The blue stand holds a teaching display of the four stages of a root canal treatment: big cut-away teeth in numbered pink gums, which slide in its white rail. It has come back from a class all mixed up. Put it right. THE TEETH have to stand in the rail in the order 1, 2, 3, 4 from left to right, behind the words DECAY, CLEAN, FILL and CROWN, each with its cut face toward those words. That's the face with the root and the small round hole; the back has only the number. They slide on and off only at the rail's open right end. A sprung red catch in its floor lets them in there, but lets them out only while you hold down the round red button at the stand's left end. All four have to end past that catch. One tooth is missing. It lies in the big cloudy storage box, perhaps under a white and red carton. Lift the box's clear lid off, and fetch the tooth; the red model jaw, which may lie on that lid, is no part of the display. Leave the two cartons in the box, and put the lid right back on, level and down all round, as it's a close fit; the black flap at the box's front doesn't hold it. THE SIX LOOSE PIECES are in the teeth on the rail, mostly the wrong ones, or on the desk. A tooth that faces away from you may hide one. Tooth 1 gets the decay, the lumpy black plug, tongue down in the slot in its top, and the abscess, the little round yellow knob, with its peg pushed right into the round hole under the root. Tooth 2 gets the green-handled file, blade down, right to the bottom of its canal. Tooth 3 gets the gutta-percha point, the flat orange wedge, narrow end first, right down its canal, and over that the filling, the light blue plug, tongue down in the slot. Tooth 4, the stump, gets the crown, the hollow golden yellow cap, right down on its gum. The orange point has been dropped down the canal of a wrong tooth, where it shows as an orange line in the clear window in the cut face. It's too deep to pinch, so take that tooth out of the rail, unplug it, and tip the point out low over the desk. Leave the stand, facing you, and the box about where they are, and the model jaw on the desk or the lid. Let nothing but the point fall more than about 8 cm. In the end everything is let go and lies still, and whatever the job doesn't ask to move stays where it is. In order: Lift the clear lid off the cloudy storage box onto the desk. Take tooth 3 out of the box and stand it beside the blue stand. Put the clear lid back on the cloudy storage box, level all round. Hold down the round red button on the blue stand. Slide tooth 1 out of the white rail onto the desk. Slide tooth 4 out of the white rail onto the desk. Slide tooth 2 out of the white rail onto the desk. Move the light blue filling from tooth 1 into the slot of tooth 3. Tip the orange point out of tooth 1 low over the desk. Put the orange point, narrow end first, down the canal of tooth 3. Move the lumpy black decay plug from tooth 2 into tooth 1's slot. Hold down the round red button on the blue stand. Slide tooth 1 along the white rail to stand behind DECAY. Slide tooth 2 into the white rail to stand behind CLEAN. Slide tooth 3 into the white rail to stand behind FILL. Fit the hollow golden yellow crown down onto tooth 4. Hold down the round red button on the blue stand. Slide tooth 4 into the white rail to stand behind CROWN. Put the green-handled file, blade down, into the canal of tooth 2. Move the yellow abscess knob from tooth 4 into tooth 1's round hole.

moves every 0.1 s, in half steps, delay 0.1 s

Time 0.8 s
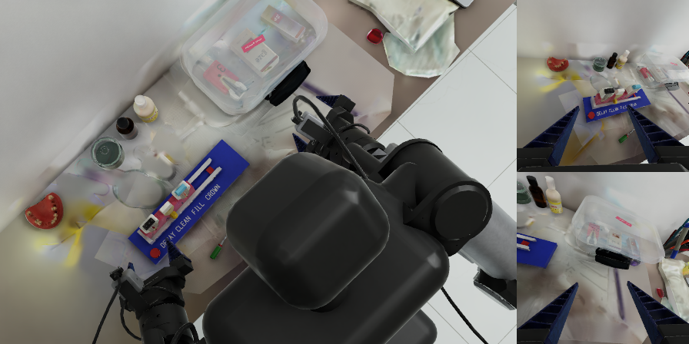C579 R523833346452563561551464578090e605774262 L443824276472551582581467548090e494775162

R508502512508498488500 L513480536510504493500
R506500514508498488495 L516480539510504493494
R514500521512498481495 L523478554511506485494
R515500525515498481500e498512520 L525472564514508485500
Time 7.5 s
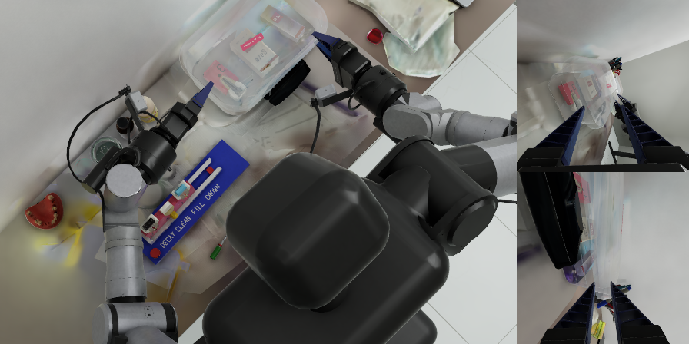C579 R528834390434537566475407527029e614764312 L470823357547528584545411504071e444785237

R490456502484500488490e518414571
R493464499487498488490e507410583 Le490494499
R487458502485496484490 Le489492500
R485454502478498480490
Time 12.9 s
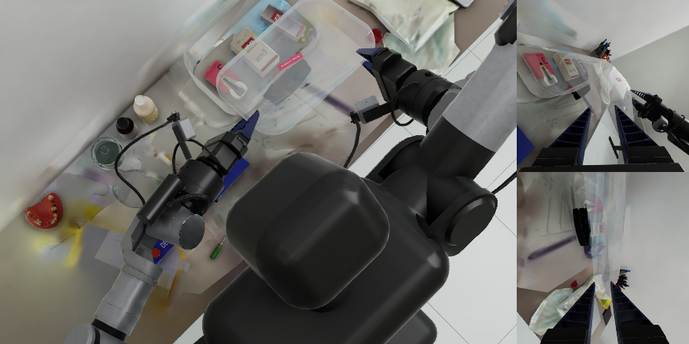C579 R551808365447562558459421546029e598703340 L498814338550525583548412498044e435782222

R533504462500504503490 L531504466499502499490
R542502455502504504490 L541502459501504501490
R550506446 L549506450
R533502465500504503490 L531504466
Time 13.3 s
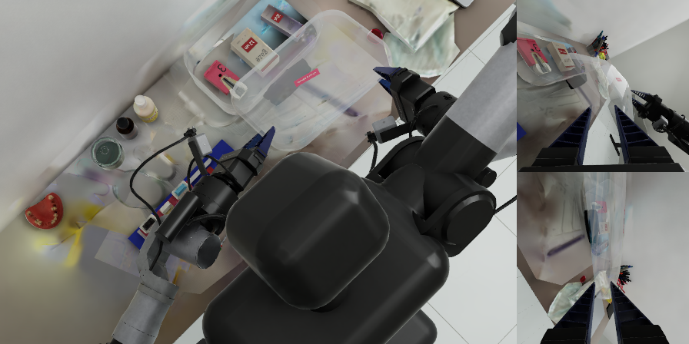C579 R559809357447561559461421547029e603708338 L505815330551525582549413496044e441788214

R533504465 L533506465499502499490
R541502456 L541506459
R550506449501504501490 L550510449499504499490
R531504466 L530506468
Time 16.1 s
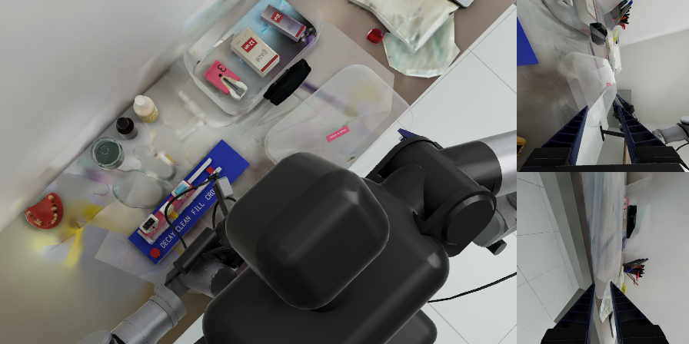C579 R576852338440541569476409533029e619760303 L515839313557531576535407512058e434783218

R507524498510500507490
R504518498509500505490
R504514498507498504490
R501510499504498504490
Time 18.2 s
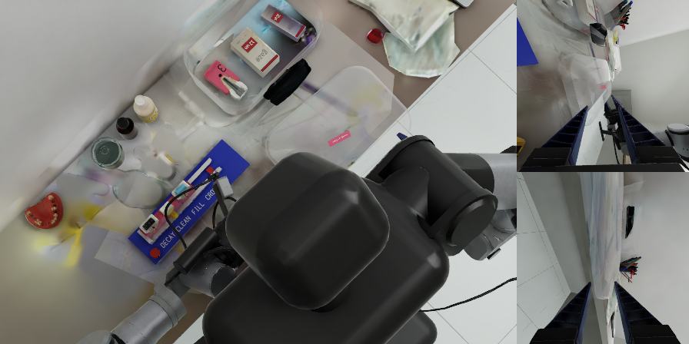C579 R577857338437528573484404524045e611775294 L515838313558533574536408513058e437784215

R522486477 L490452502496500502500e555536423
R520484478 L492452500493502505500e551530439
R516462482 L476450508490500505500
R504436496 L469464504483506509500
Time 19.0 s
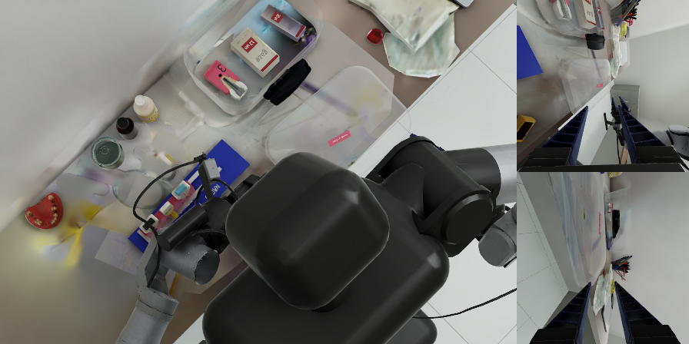C579 R580842334437530572484405526045e620759300 L507825312559551563543414528058e437785210

R483446506486502503500 L435464511482506511500
R472458507480504506500 L435470508483504509495
R465470511476504505500 L430476508483502509495
R459470514478504506500 L428476510482502511500
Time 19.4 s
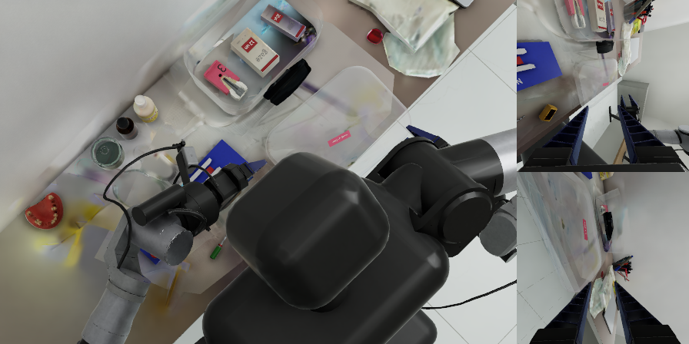C579 R574833337438537569488409539045e623748308 L494818314558562553549422538054e429777217

R473480508487502505500 L454484509489502506500
R471484508485502505500 L451484509490502505500
R464486513477504504500 L439484504485502505500
R453478519478506506500 L423476513485498508500e483468528
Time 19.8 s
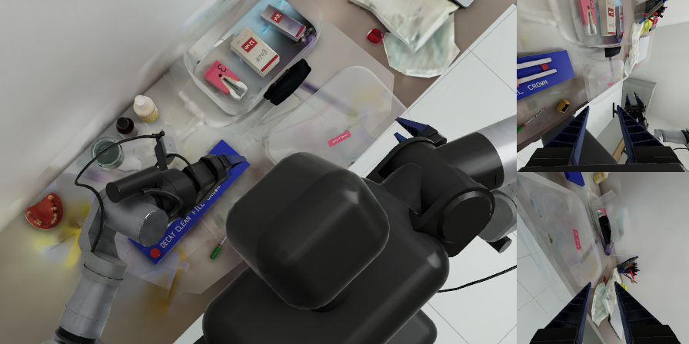C579 R568829339438544565492414551045e622740315 L484814315557569545553428545054e424770223

R468486511487504505500 L452486507490498505500e494484516
R465488511486502503505 L455484507492500500500
R458490513477504504505 L444480505486502501500
R446482520478506506500 L425474513485498505500
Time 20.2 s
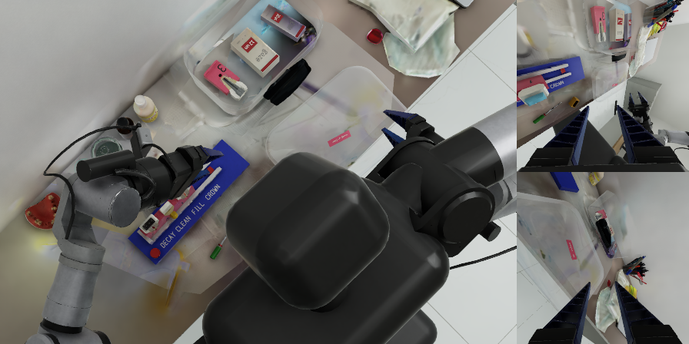C579 R561827342439551561496421562049e620734321 L473810316556574538554433551054e421765227

R465490511487504505500 L452484507492498503500
R462490511487502505500 L454480509492500500500
R457494514480506504500 L442474504483502498500
R443486521479506505500 L431466512483498498500
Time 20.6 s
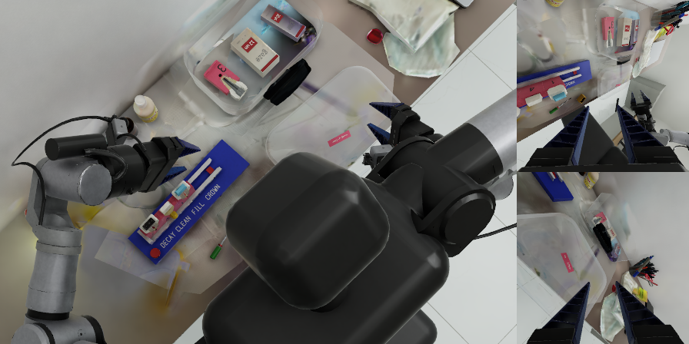C579 R553826345440557557501430571049e617729327 L462806317556577530554438557054e420759233

R464492510486502503500 L456480509490498499500
R457492514483504503500 L473468500487502493500
R443496521473510502500 L478450491478506488500
R441488519482506508500 L477458498486504492500
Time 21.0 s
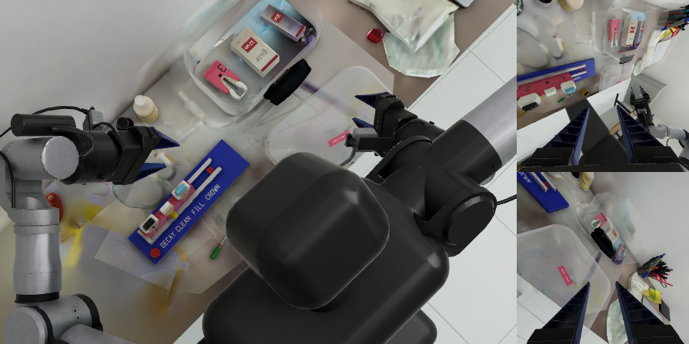C579 R543825349442564550507443582049e612725333 L455797316561577518552443564054e420752241

R443490518482506505500 L487482502494500497500
R440500521473510502500 L496496499
R440488518482506505500 L499496499
R444494519483506503505
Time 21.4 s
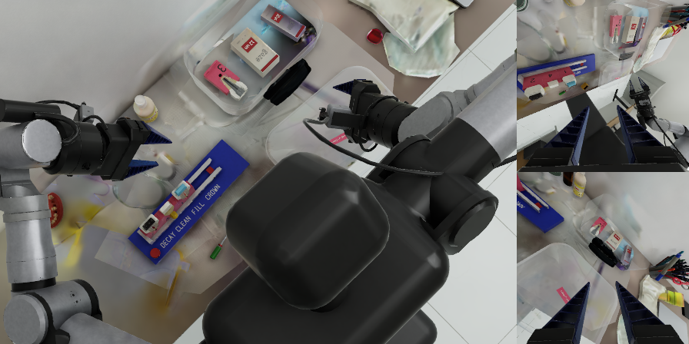C579 R534825353444570545513455588049e609723337 L454796316562577517551444565054e420749244

R437502521476510502505 Le496482502
R444494522483508503500 Le494480500
R443496523483508503500 L494502500
R437506524475512501500
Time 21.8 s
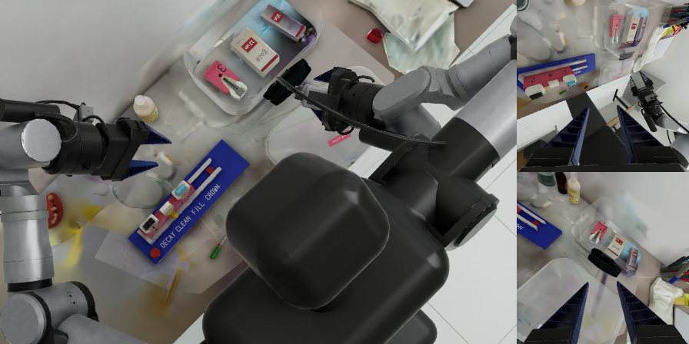C579 R524827355448578536520470593054e605726340 L453795316562577517551444565054e419748243

R443498523483510503500
R444500525485510502500
R441512525476514499500
R447504525485512502500
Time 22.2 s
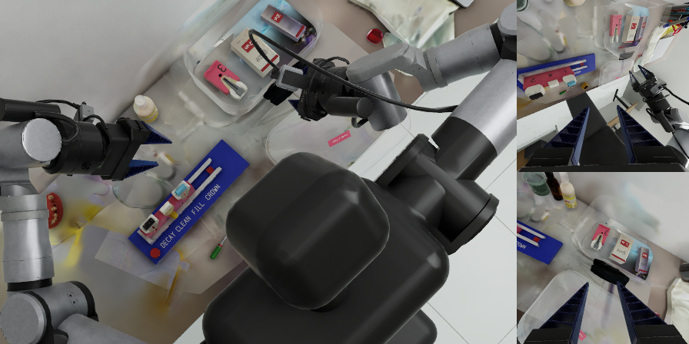C579 R512828360451583527529486595054e600733344 L454796316562577517552444565054e419747243

R453510524484512499500 Le496484502
R444520522476514497500 Le496484502
R451510526484512499500 L497502497
R456516524484514496500
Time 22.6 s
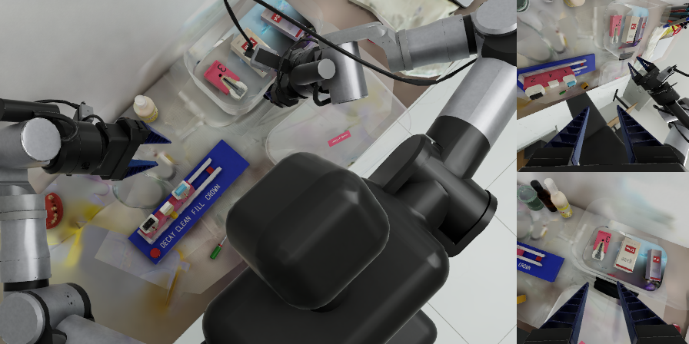C579 R501832364455587519539500592054e590743349 L453795316562577517552444565054e419746243

R450530522476516494500
R456518521483512498500
R464524521487514496500
R464534516483516495500e446544502
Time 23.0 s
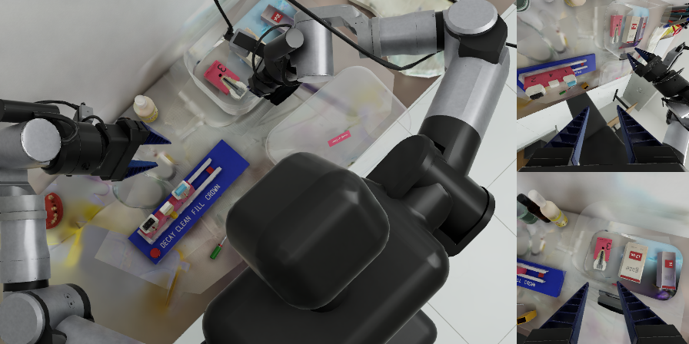C579 R494836367459590513547509588054e581750351 L453796316562577517551444565054e419746243

R464530516484514496500
R481514515491508497500
R486514509493506499500 Le499488504
R489522506491508497500 Le499488504
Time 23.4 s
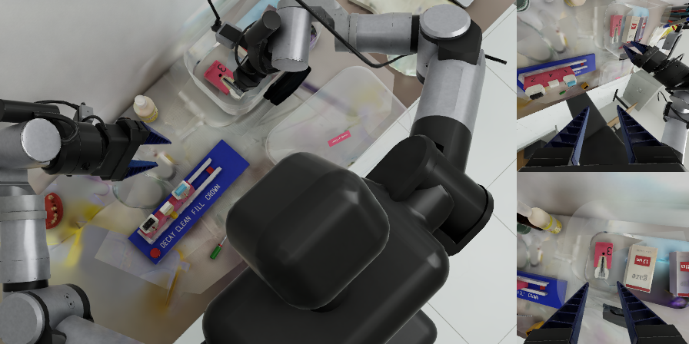C579 R488841369461592507554516583054e573756351 L454795316562576517551444565054e419745243

R489522506493508496500
R492516506494506497500
R492512503494504497500
R494512503496504499500
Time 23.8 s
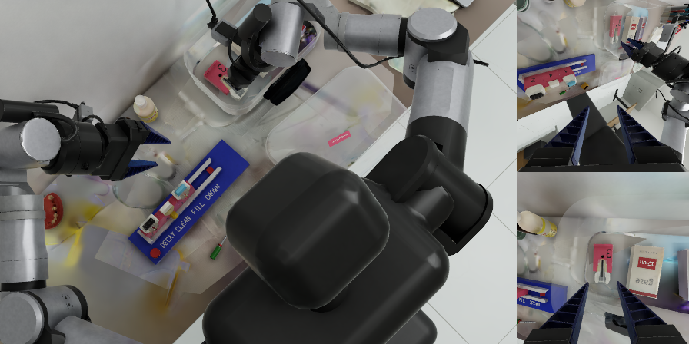C579 R487845370464593505558519579054e569758351 L453795316562577517552444565054e418744243

R493508502496502499500
R494508503496502499500
R494508503
R496508502497502500500
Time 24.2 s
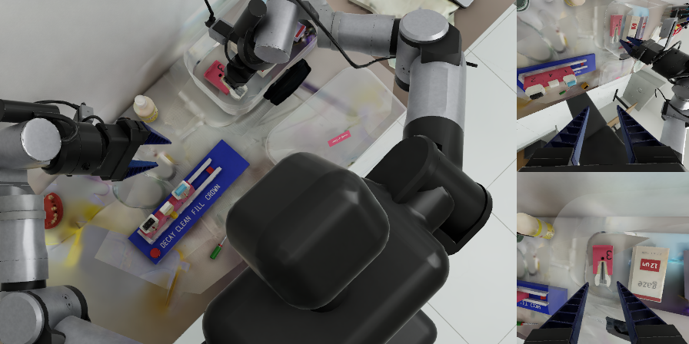C579 R486847371465594503560520578054e566759351 L453796316562577517551444565054e418744243

R494506500
R496502502
hold
hold
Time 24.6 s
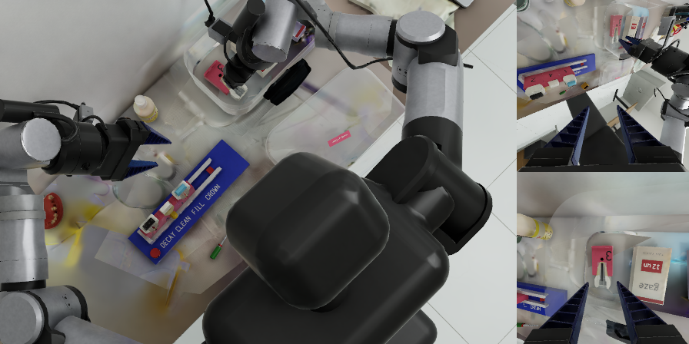C579 R485848371465594502560521577054e565760351 L453796316562577517551444565054e418744243

hold
R493516502500502500506
R490530502500504500506
R492534500
R496520502
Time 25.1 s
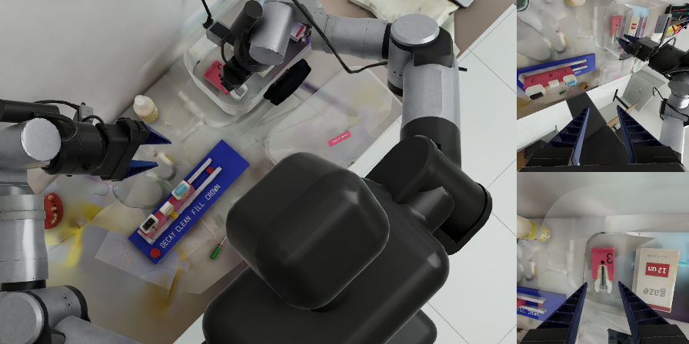C579 R483852371465593503561521576059e563762350 L453796316562577517551444565054e418744243

R496516502
R494516503
R496516502
R496512502
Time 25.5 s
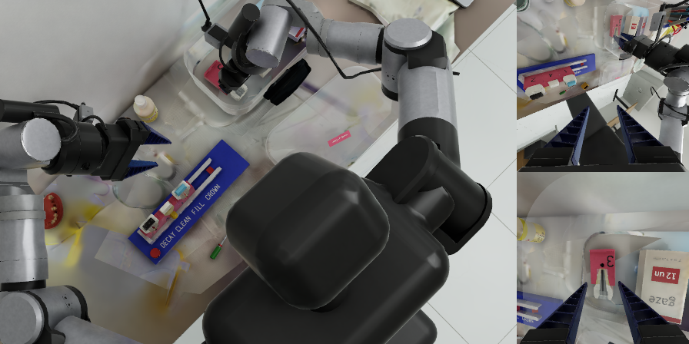C579 R482855371465594502561521576059e561764349 L453796316562577517551444565054e418744243

R496510502
R496510502
R497508503
R499508501
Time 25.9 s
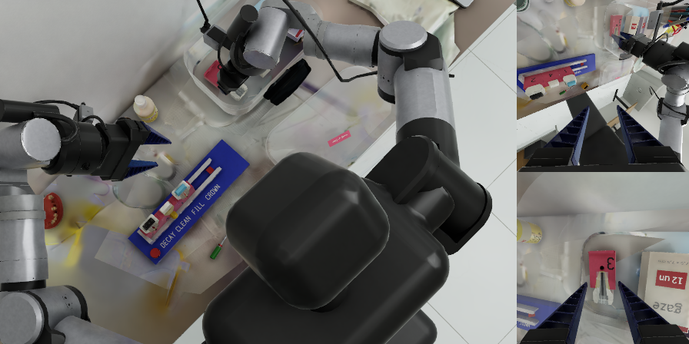C579 R481857371465594502561521576059e559765348 L453796316562577517551444565054e418744243

R499510501
R499506501499502499460
R500502500499502499460
R500500500500500500460
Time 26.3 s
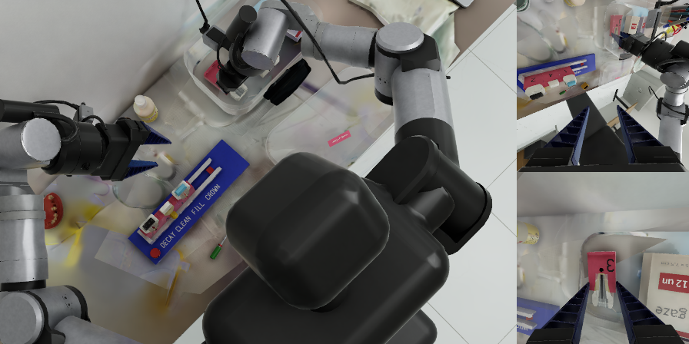C579 R481858371465594502562521576050e558766348 L453796316562577517551444565054e418744243

R500500500500500500460
R501500499500500500460
hold
hold
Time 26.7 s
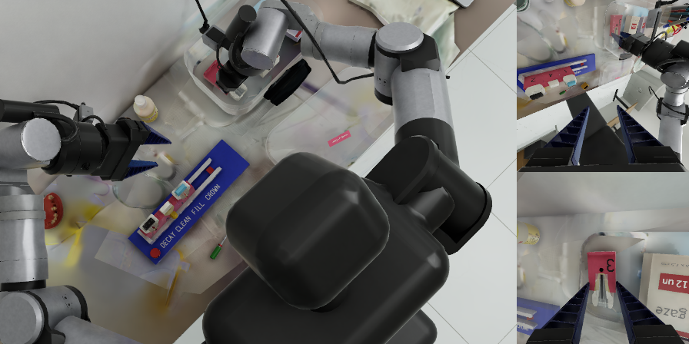C579 R481858371465594502562521576050e558766348 L453796316562577517551444565054e418744243

hold
hold
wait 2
R508478500
R517454499
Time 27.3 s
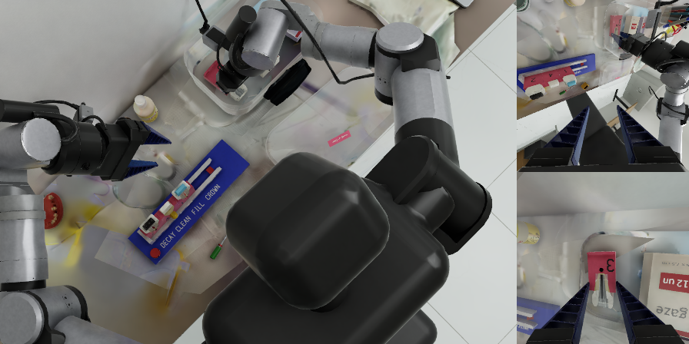C579 R482857371465594502562521575050e560764349 L453796316562577517551444565054e418744243

R506434497494510503490
R493428490487520505490
R483426487485526505490
R477426487483528506490
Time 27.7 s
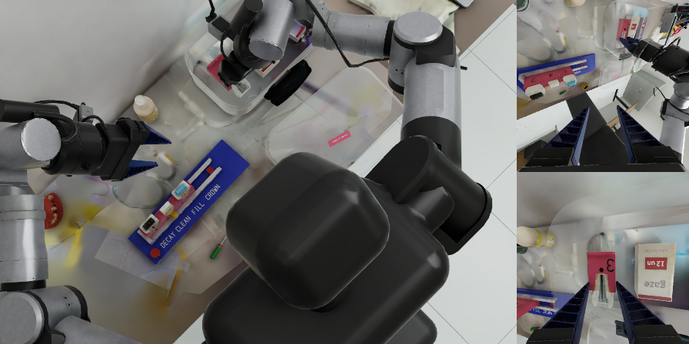C579 R483843369464593500572528564050e564760351 L453796316562577517551444565054e418744243

R474428481483528506490
R477432481483530506490
R475436474482528505490
R478440474480528504490
